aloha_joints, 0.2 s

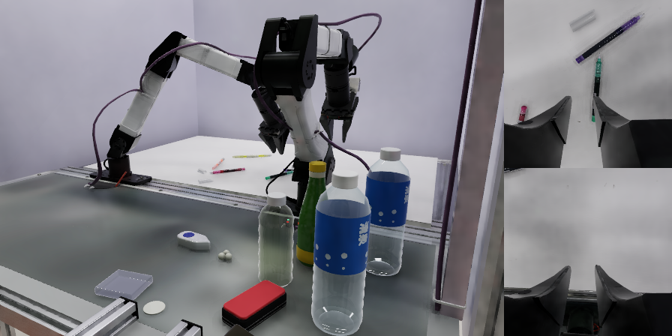R joints -2 50 49 -56 -3 -5, 201 -306 154, 53 3 -85, 6 -100 0, 32. L joints -62 120 98 -41 -24 -37, 279 -98 86, 56 -17 -81, -31 -95 -1, 30. Camera -770 -561 325, 85 45 -26, 47 -88 0
[-1.079, 2.096, 1.711, -0.716, -0.422, -0.653, 0.35, -0.043, 0.878, 0.861, -0.982, -0.057, -0.085, 0.37]

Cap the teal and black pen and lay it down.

[-1.093, 2.161, 1.708, -0.649, -0.379, -0.597, 0.35, -0.038, 0.875, 0.863, -0.950, -0.068, -0.085, 0.38]
